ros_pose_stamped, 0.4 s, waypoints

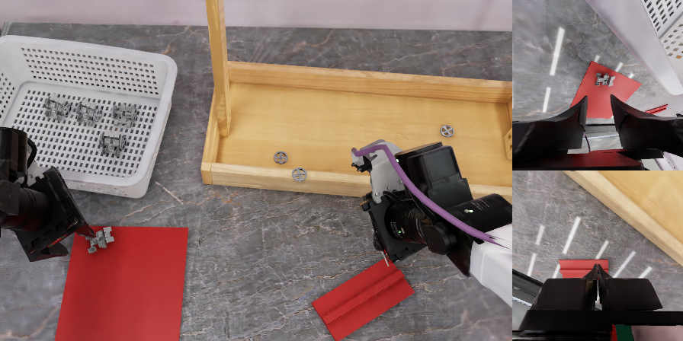R 271 -179 81, 39 30 -87, 52 -85 -6, 0. L 266 290 67, 30 -9 -95, 52 -82 24, 45. Camera -23 -3 841, 47 2 -88, 3 -100 0
right_pose: {position: {x: 0.2707, y: -0.1786, z: 0.0806}, orientation: {x: -0.932, y: -0.255, z: -0.236, w: 0.098}}
right_gripper: {position: 0.0003}
left_pose: {position: {x: 0.2660, y: 0.2903, z: 0.0671}, orientation: {x: 0.945, y: 0.286, z: 0.131, w: 0.088}}
left_gripper: {position: 0.0452}

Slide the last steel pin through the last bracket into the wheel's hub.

right_pose: {position: {x: 0.3043, y: -0.1527, z: 0.1242}, orientation: {x: -0.841, y: -0.271, z: -0.437, w: 0.167}}
right_gripper: {position: 0.0000}
left_pose: {position: {x: 0.2754, y: 0.2841, z: 0.0747}, orientation: {x: 0.969, y: 0.070, z: 0.196, w: 0.133}}
left_gripper: {position: 0.0459}
